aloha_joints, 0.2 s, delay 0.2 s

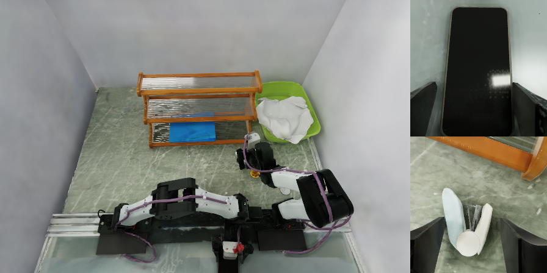R joints 19 76 15 25 -2 -2, 284 -201 24, 76 30 -58, 37 -93 1, 63. L joints -90 134 93 -59 64 101, -134 -98 19, -90 6 -43, 7 100 0, 87. Camera -186 9 956, 53 -3 -85, -2 -100 2
[-1.563, 2.335, 1.615, -1.031, 1.125, 1.762, 0.99, 0.331, 1.327, 0.258, 0.432, -0.042, -0.038, 0.72]

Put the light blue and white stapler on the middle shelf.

[-1.573, 2.348, 1.581, -0.994, 1.113, 1.753, 0.42, 0.335, 1.331, 0.255, 0.431, -0.047, -0.035, 0.65]
